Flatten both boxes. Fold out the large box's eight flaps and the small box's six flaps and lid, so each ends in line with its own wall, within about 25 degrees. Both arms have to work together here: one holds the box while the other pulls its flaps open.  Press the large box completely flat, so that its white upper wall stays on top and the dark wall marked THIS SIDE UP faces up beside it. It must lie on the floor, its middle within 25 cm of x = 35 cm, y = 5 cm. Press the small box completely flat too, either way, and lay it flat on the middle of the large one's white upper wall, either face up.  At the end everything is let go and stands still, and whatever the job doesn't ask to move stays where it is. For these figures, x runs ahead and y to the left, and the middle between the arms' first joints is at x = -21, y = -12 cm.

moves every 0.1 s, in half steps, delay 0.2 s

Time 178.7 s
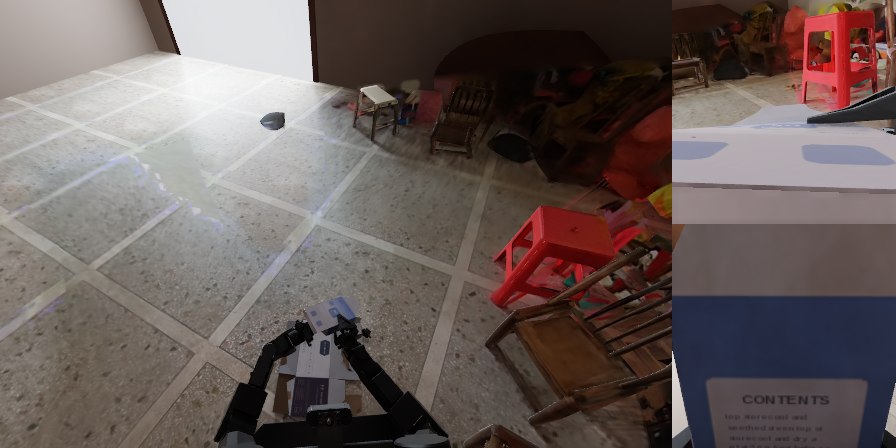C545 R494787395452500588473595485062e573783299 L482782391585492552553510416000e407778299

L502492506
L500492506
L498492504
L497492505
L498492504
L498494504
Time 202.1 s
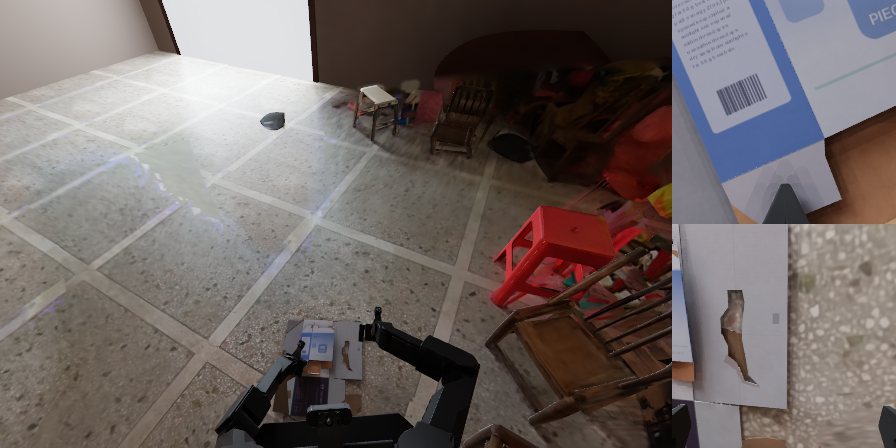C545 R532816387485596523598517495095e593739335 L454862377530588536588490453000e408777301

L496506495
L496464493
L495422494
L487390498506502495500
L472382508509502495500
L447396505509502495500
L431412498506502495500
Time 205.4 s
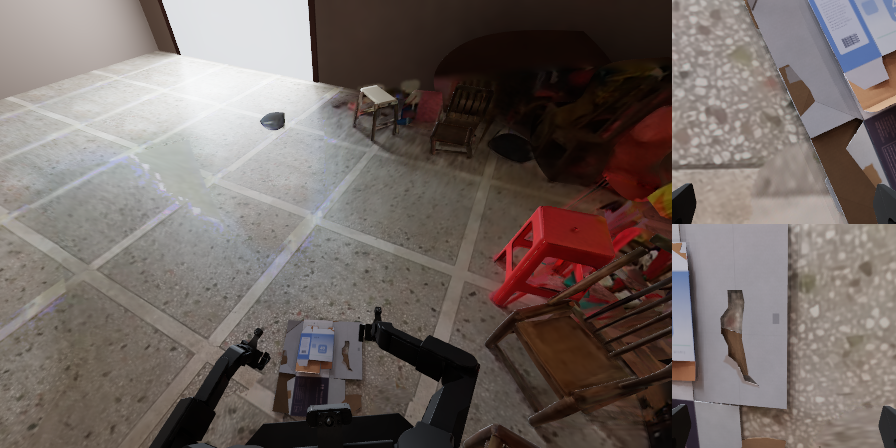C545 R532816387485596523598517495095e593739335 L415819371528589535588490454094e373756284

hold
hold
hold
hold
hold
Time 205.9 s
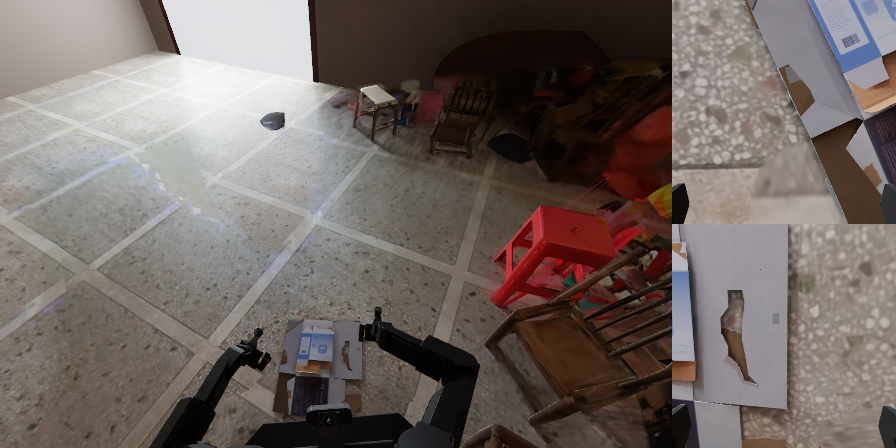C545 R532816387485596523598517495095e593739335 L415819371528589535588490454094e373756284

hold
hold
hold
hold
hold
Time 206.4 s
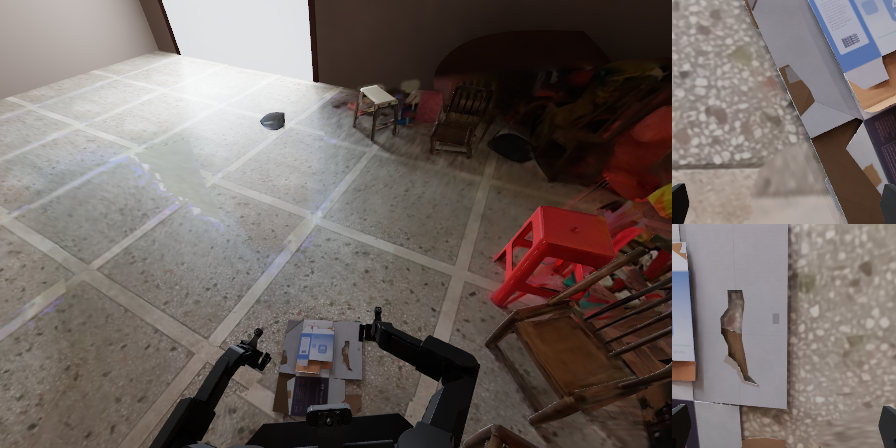C545 R532816387485596523598517495095e593739335 L415819371528589535588490454094e373756284

hold
hold
hold
hold
hold
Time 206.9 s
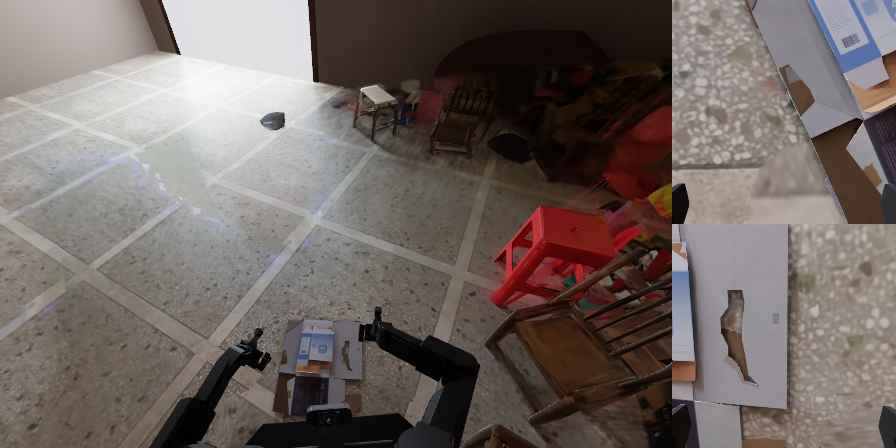C545 R532816387485596523598517495095e593739335 L415819371528589535588490454094e373756284

done
